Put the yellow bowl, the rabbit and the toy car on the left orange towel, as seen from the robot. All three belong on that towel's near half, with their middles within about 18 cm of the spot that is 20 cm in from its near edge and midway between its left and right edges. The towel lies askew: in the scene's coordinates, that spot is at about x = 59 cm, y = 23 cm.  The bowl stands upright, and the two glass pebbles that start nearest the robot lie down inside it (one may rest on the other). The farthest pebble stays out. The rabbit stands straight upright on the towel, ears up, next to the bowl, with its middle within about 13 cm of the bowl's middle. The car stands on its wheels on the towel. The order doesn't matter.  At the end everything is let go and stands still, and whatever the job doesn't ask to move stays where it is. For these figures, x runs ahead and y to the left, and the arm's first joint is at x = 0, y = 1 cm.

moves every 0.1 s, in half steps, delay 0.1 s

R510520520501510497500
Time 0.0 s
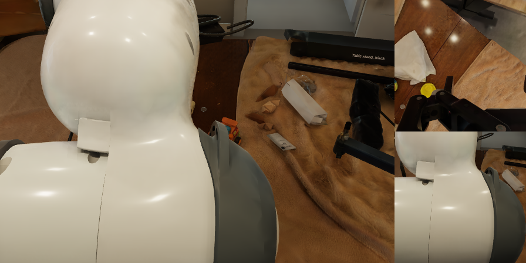C545 R477626390492598481418483445089e486557284

R523538540503520497500
R535556557502528495500
R542566565502532495500
R544568568502534495500
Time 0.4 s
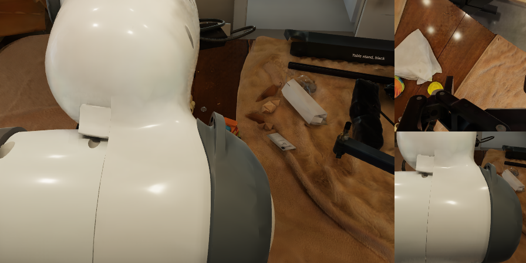C545 R479630395492598483414484451089e485556287

R542566569502536495500
R538564571502536495500
R536562572503536497500
R536560572503536497500
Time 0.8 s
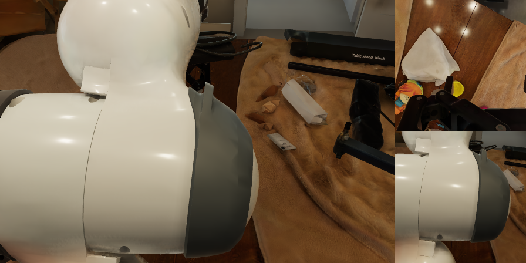C545 R486641404493599486407488465089e483556295

R538558575503538497500
R539556577503538497500
R539556579503538497500
R539556579503536497500
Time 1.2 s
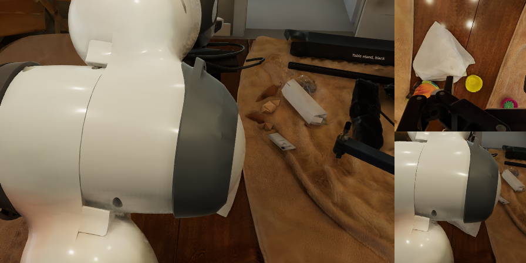C545 R491651413493599489402491480089e482557304

R540558581505536496500
R540558581504536494500
R540560581502538495500
R540560581502538495500
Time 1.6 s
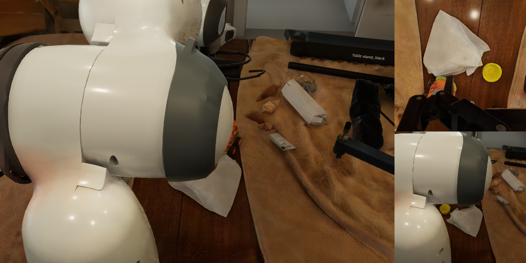C545 R496660423494600492400494496089e480559315

R540560581503536497500
R543560582503536497500
R543562582505536496500
R543560582504536494500
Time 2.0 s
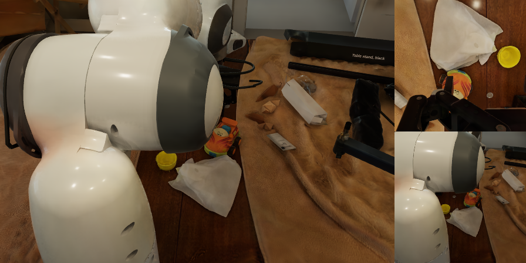C545 R502670432495600495401496513089e478563326

R543562582504536494500
R542562584502538495500
R544562584503538497500
R544562586505536496500
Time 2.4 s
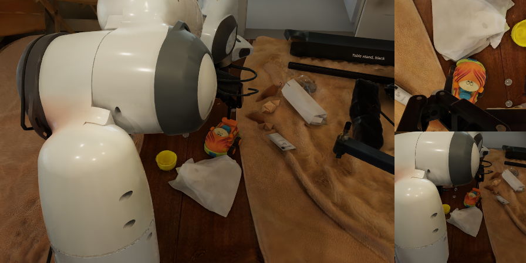C545 R507679442497600497404498529089e477569337

R545560587504536494500
R543556582504534494500
R532542567503526497500
R526538558502518499500
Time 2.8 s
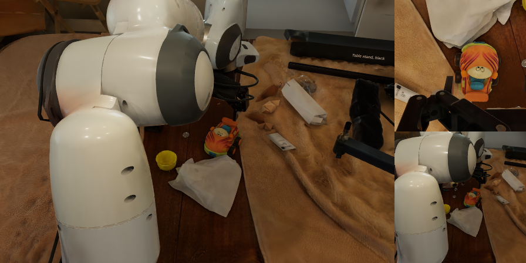C545 R513688451500600499410500543089e477576347

R523534549502512499500
R521530545503508501500
R519528540503506501500
R515524535
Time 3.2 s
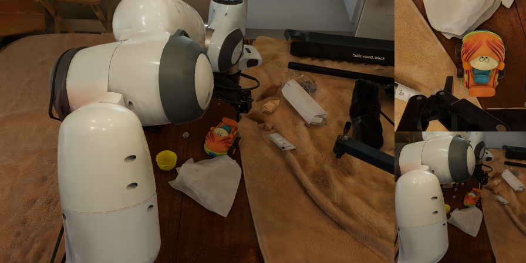C545 R516694456501600499412501547089e477582353

R511520532
R508516529
R505514528
R505514528
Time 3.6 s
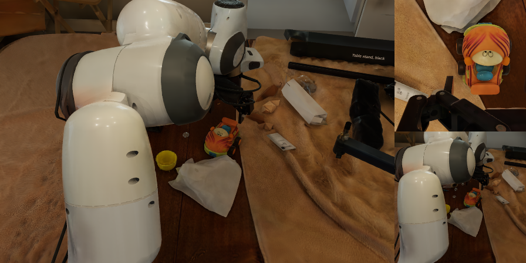C545 R517697459502600499412502548089e478585355

R504514526
R506510524
R502506521
R501500517
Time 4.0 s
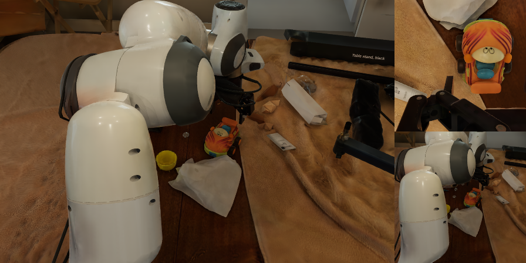C545 R518699460502600499413502548089e478587357

R500498515
R499498513
R499498513
R500500511
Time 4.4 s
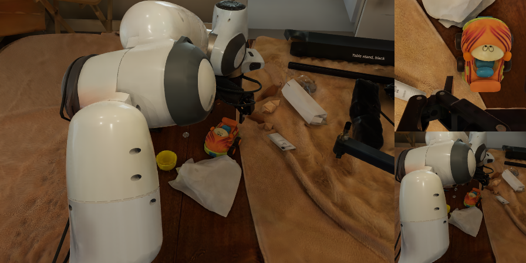C545 R518699461501600500413501549089e479587357

R500500506
hold
hold
hold
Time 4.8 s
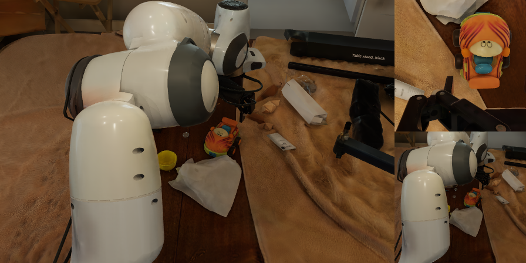C545 R518699462500600501413500549089e479588358

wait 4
R499528498
R498556501
R500582504498498501500
R502592510
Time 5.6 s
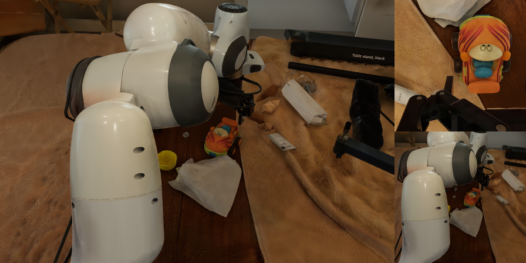C545 R518703462499600499413500550089e479590359

R505574513
R508558514
R506542515506496498500
R506524515506496498500
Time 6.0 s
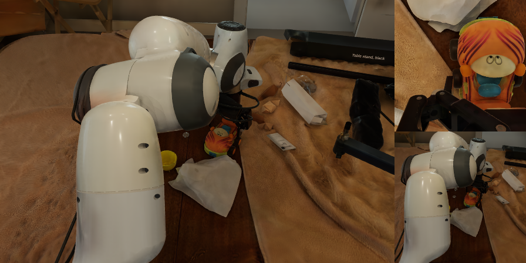C545 R517714461499600497413501549089e480595363

R505512513506498498500
R505504511504498498460
R505500511504498498460
R506500508504498498460
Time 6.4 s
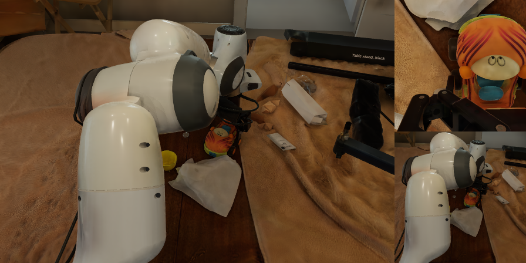C545 R517716462500600498413501549080e480597363

R505502507504498498460
R506504504504498498460
R505504502502498499460
R504506500502500499460
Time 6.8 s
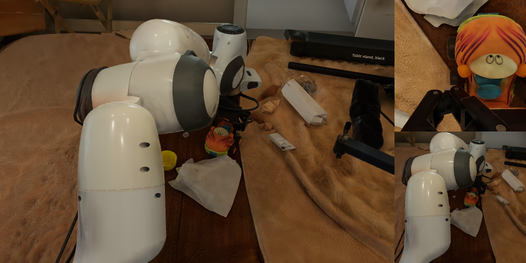C545 R517716463500600499413500548065e480597363

R504506498502500499460
R504506498
R502506495
R502506495
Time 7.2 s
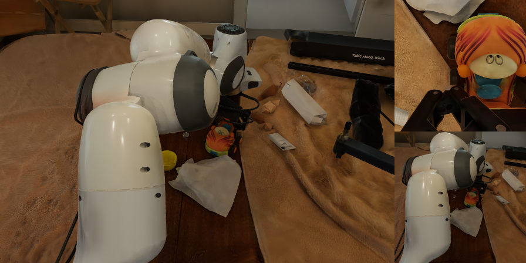C545 R518716464500600500412500548065e480597363

R501506493
R501476493
R501446493
R500446494
R500448494
R496454491
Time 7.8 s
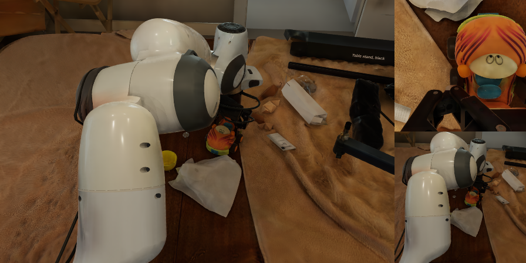C545 R519714464500600501412500548065e480596363

R493462488
R493466488
R492466486
R492468486
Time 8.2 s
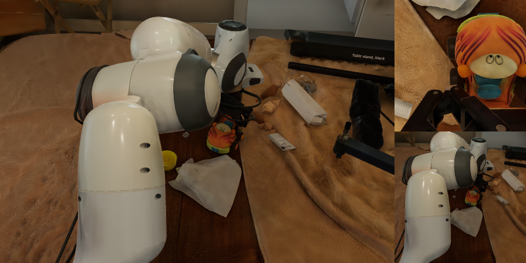C545 R519713465500600501413499549065e480595363

R495474487
R496486491
R498498494
R499506498
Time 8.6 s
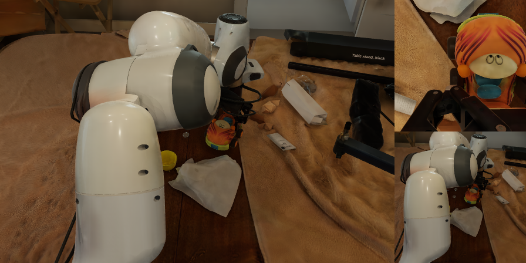C545 R518708463499600500412499548065e480593361

R501508502
R502506504
R503504507
R503502507
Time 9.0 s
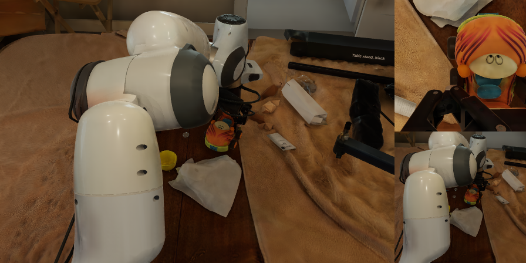C545 R518709462500600499412500548065e480592361

R503502507
R503504507
R503504507
R503504507
R472470496
R443436487
R418426476
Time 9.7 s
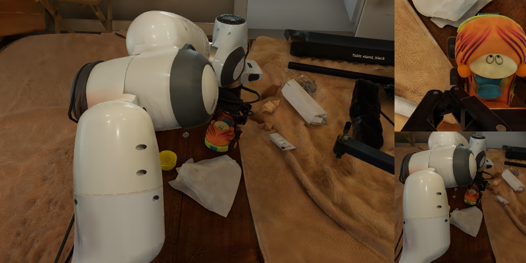C545 R517708462500600499412501548065e479592360

R404424458
R404436440
R432456442
R434466436
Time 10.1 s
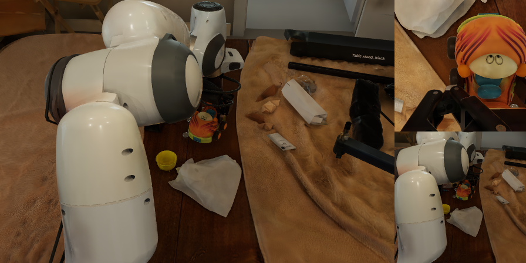C545 R504699462502600501412501548065e473585355

R432472435
R422474433
R436478444
R432482442
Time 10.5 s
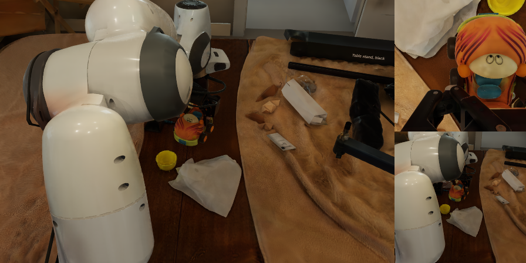C545 R494696456501600499412502548065e470579350

R431488438
R423492430
R439492441
R435494438
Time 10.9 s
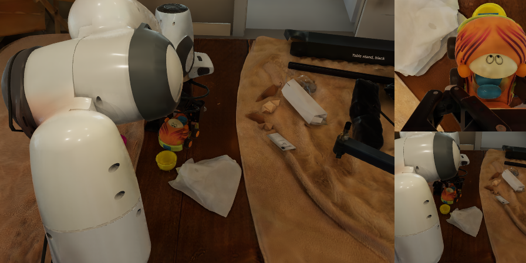C545 R484695450501600499413502548065e467575345

R434496434
R427500429
R440500438
R435500438
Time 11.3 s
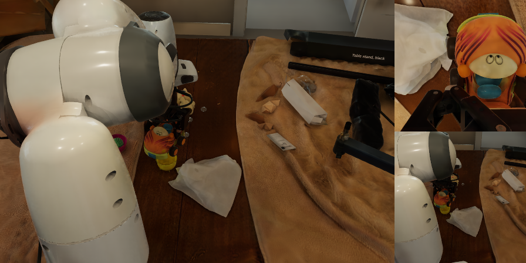C545 R475696443502600499413502549065e465572340

R433502437
R424504432
R437502442
R434502441
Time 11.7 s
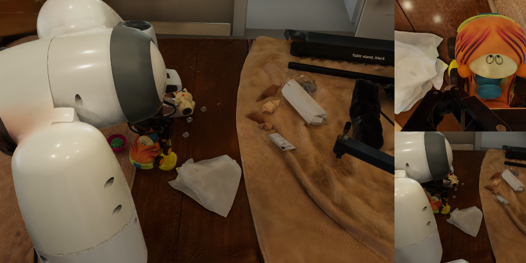C545 R465698436502600499413502549065e463569336

R430500440
R421502435
R436498444
R433498443
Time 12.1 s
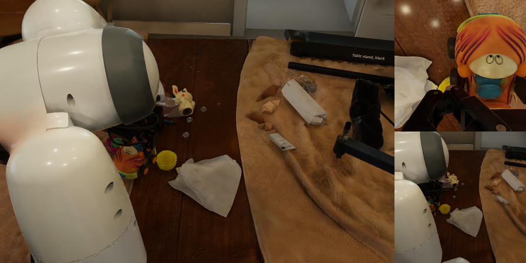C545 R455700430502600499413502549065e461568333

R431498444
R423498439
R435496449
R432496446
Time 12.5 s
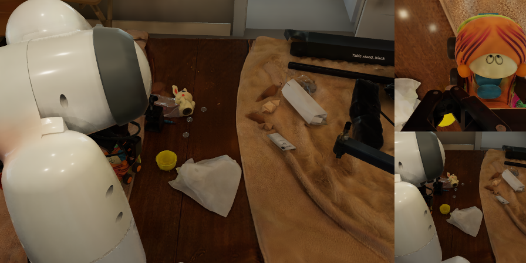C545 R445702424502600499413502549065e460567330

R429494445
R423496439
R438494450
R435494447
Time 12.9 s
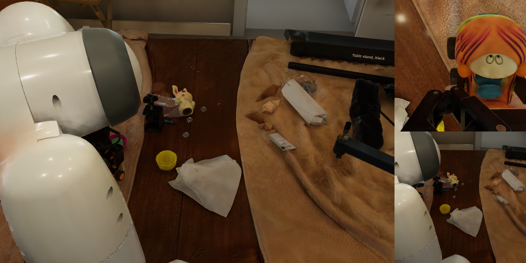C545 R435703418502600499413502549065e458566328

R433494448
R423494441
R440492449
R437494448
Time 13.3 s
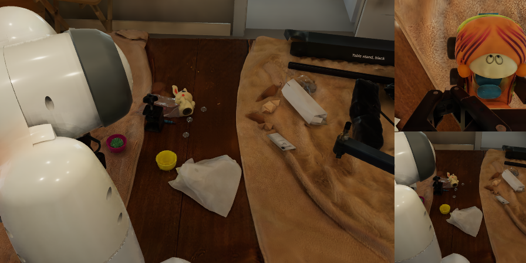C545 R424704412502600499413502549065e456565326

R436498446
R428500441
R442498450
R448510454
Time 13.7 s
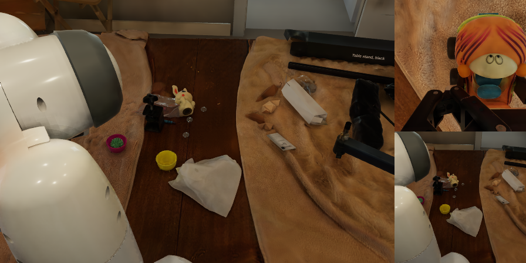C545 R414705406502600499413502549065e454565324

R460518462
R467526468
R471530471
R472528475
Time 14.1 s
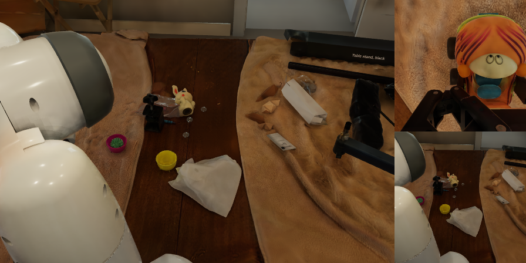C545 R408707402501600500412501548065e451566323

R476524478
R479518481
R486518486
R489518489
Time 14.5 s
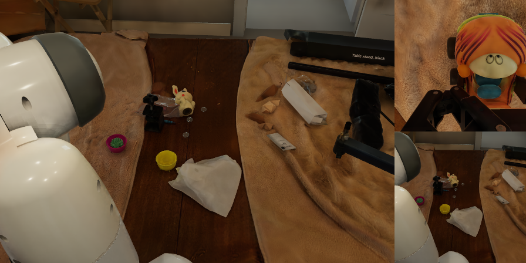C545 R405710400502600500412502548065e449567324

R492520490
R492520490
R492516490
R492510490
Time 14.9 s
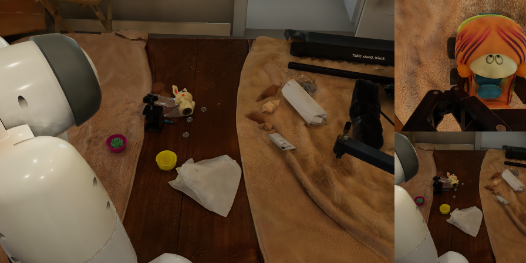C545 R405713400502600500412502548065e448568325

R492504490
R490500491
R490500491498500505524
R492500492498500505524
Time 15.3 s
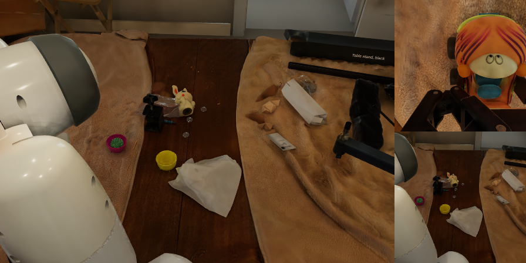C545 R405714399502600500413501548065e447568326

R498500494499498503524
R503500497498498501517
R507500497498498501507
R507500497
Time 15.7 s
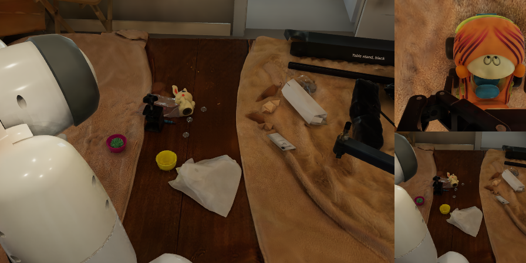C545 R404714399501600500413501549089e447568326

R506500498
hold
hold
hold
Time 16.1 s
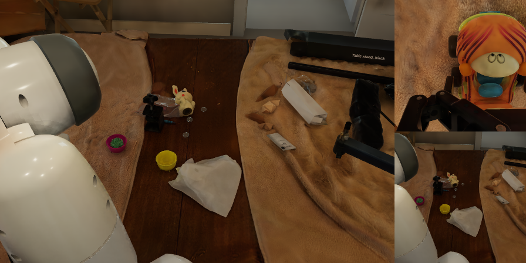C545 R404714399500600499413501548089e448568326

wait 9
R515458509
R528418521
R552414537502498499500
R570424553504494498500
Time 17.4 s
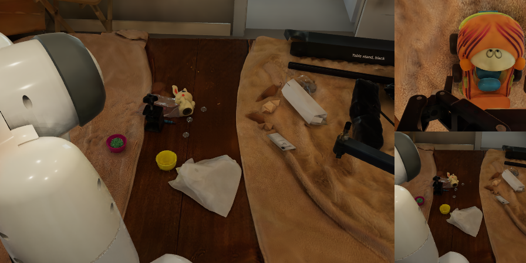C545 R405709400499600499413500549089e450567324

R584448560504492498500
R566476544503492497500
R565494547506490498500
R564502549507486497500
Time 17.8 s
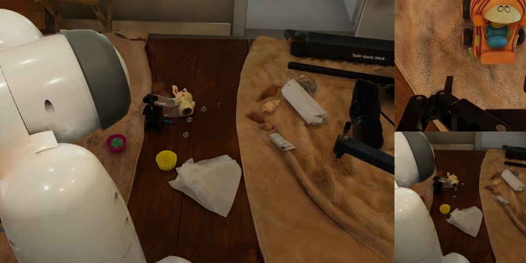C545 R415700407498600501412497547089e457563322

R571504561510484498500
R559506553508486499500
R560506560511486500500
R559508564511486500500
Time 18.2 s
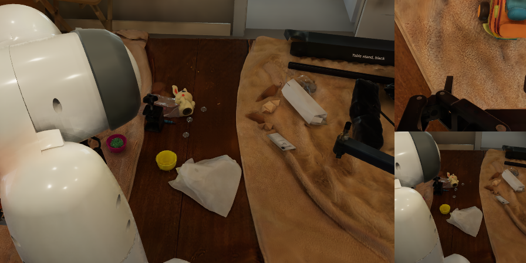C545 R425700414497600504409496541089e459563323

R563510573512484502500
R550512562509488501500
R553510569509488501500
R553508575511486500500
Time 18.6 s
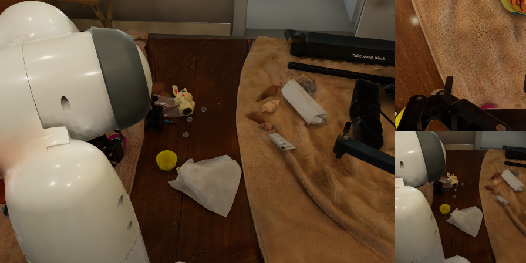C545 R434699420495600507406493534089e461564325

R561506585512484502500
R550508572509488501500
R552508574509488501500
R553506575511486500500
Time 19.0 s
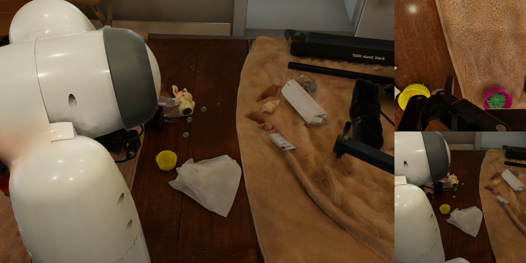C545 R443698428493599511405490528089e463565328

R560504581512484502500
R548506569509488501500
R554504568509486501500
R558504567511486500500
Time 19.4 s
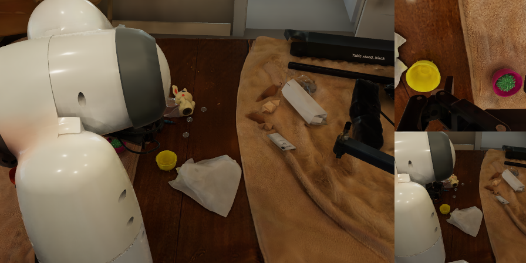C545 R452697435490598515403487521089e465566331

R569502571511484500500
R556504561509488501500
R560504562509486501500
R563504563509486501500
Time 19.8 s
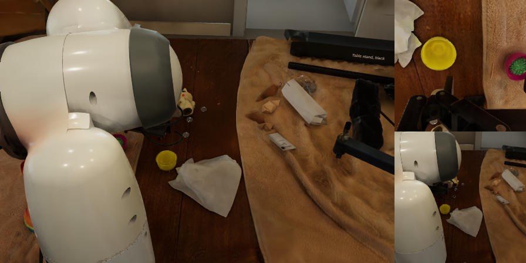C545 R461695442488598518402485514089e468567333

R572504568509484501500
R556506557507488501500
R558508560507486501500
R557510565507484501500
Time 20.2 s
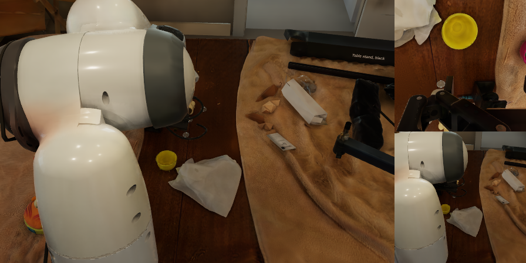C545 R471694448486596522402484508089e472568336

R565508573508482503500
R552512563505486502500
R550516572505486502500
R544520584505486502500
